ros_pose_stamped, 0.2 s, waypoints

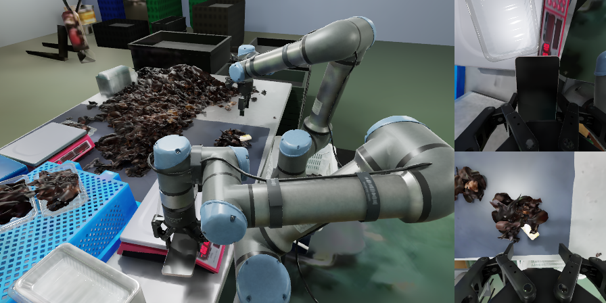R 283 -603 156, 0 0 -100, 0 -100 0, 88. L 222 245 175, 0 0 -100, -98 -21 0, 76. Camera -27 661 800, 25 -79 -56, -95 -30 0
right_pose: {position: {x: 0.2827, y: -0.6030, z: 0.1558}, orientation: {x: -1.000, y: 0.000, z: 0.001, w: 0.001}}
right_gripper: {position: 0.0876}
left_pose: {position: {x: 0.2217, y: 0.2448, z: 0.1747}, orientation: {x: 0.777, y: -0.630, z: -0.002, w: 0.000}}
left_gripper: {position: 0.0760}

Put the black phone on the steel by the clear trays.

right_pose: {position: {x: 0.2818, y: -0.5661, z: 0.1310}, orientation: {x: -1.000, y: -0.001, z: 0.000, w: 0.000}}
left_pose: {position: {x: 0.2169, y: 0.3049, z: 0.1518}, orientation: {x: 0.776, y: -0.630, z: -0.002, w: 0.001}}
left_gripper: {position: 0.0361}
